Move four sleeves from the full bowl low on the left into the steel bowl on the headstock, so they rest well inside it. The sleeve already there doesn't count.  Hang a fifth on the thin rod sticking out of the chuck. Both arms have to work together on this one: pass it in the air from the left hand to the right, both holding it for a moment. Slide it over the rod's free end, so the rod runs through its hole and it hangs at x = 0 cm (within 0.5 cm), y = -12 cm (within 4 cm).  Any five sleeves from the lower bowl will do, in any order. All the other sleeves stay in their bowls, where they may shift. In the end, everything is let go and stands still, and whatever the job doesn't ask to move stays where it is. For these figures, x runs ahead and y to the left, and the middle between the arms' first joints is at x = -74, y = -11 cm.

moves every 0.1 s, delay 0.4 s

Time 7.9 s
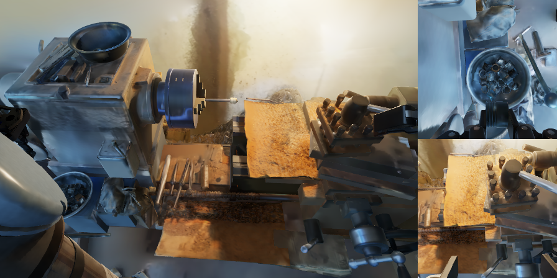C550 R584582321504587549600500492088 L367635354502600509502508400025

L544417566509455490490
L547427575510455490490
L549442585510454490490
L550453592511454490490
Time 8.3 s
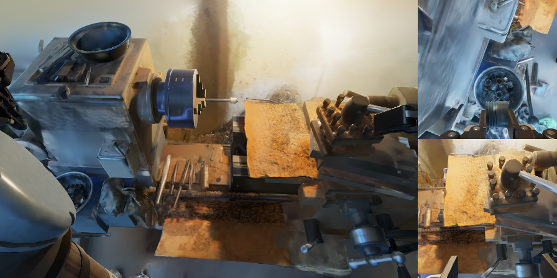C550 R584582321504587549600500492088 L375609363507599512540508409025

L551467598511454490490
L550478603511454490490
L548489601511456490490
L546496599510458491490
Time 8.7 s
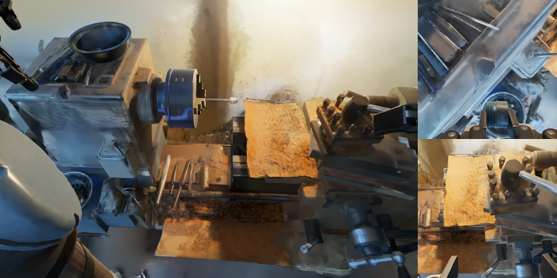C550 R584582321504587549600500492088 L386592381509597523572510431025

L540501588509463492490
L535504578508467493490
L528504561507474494490
L522504548505480495490
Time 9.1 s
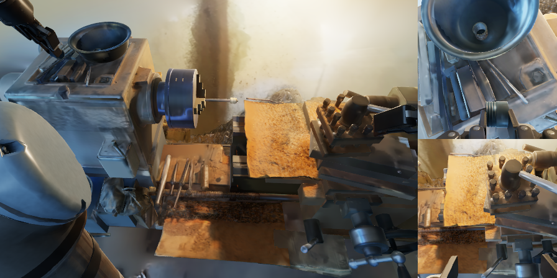C550 R584582321504587549600500492088 L397587405505594534593508464025

L515503532504487497490
L509502519502492498490
L505502511501496499490
L502501505
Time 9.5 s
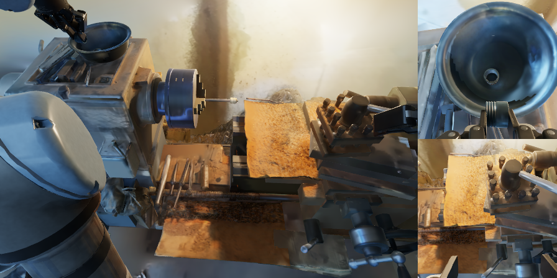C550 R584582321504587549600500492088 L405588423500591541599504489025

L501501503
hold
hold
hold
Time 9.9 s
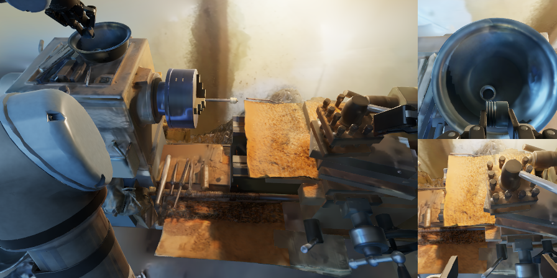C550 R584582321504587549600500492088 L407589427499591542600503496025

hold
hold
hold
L497504508
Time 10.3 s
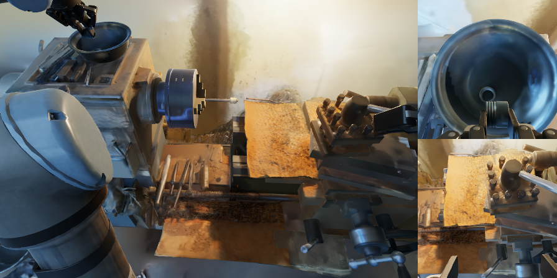C550 R584582321504587549600500492088 L407589428499591542600503496025

L495508517498500500490
L491518534497500500490
L488526548495500500490
L488535553495499500490
L488543553496499500490
L491545544497500500490
L494546535
L497540525
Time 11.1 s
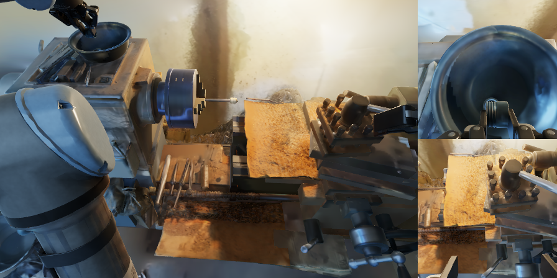C550 R584582321504587549600500492088 L405593437499592540600503496025

L498534519
L499524512
L499515507
L500508504
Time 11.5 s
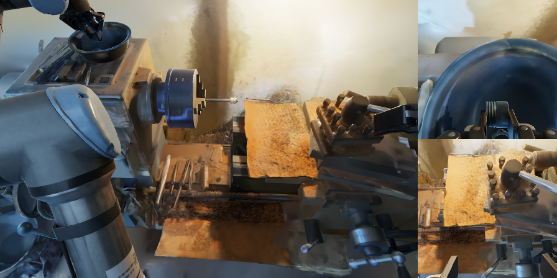C550 R584582321504587549600500492088 L402605447499593538600503496025

L500505502
L500503500
L500502500
hold
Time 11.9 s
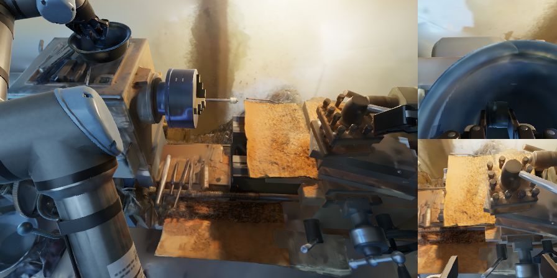C550 R584582321504587549600500492088 L402609450499593538600503496025

hold
hold
L500499500500500500514
L500499500500500500511
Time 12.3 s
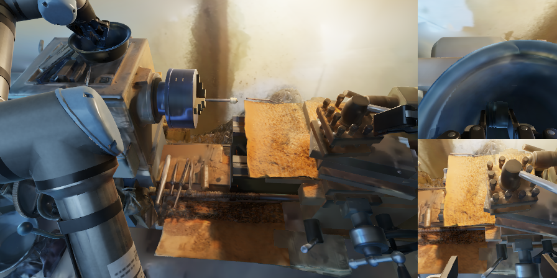C550 R584582321504587549600500492088 L402610450499593538600503496025

L500499499500500500511
L500498499500500500511
L500488495500500500510
L500478491
L501464484
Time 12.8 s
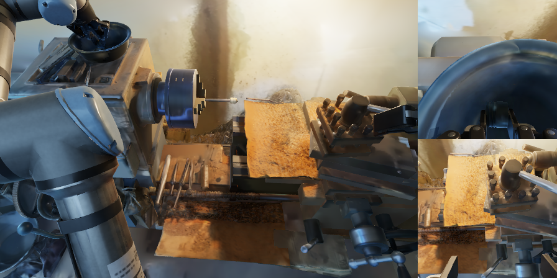C550 R584582321504587549600500492088 L402610450499593537600503496025

L502452478
L506447463502500500500
L509444450503500500500
L506447429505500500500
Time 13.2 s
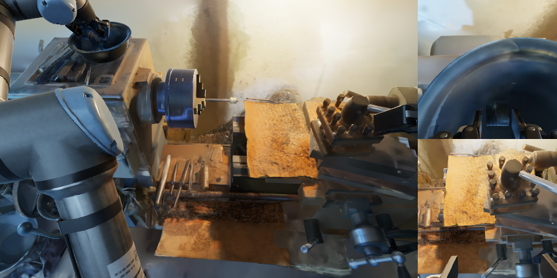C550 R584582321504587549600500492088 L402607449499593537600502496036

L502451413505501501500
L490461400503505501500
L479471392500510502500
L468484389497514503500
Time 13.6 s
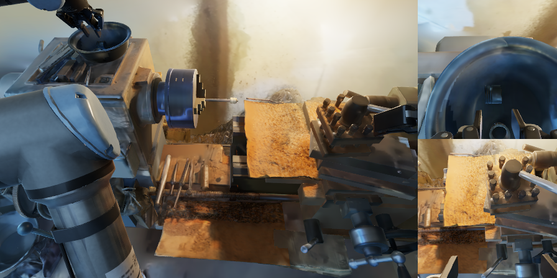C550 R584582321504587549600500492088 L404595439499592538600502496036

L460494388496516504500
L456507389494517504500
L453516390494518504500
L452530394494518504500
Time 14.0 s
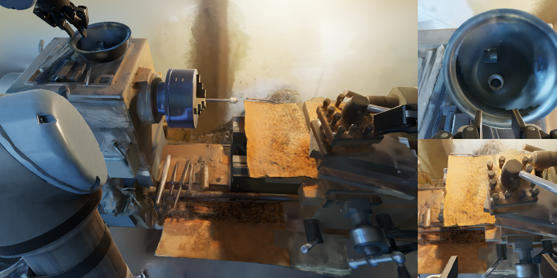C550 R584582321504587549600500492088 L401586416500592540600504491036

L452541398494519504500
L453556407494519504500
L454568415494519504500
L456581428494518504500
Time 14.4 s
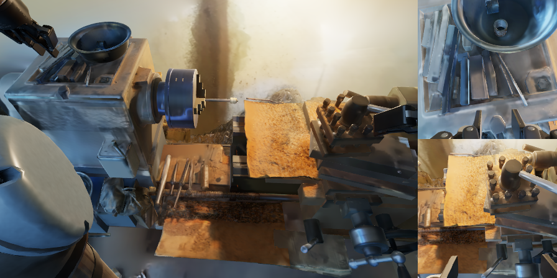C550 R584582321504587549600500492088 L388589386503594534597507475036

L459591437493518504500
L463600450493518504500
L466607459493519504500
L469612470493519504500
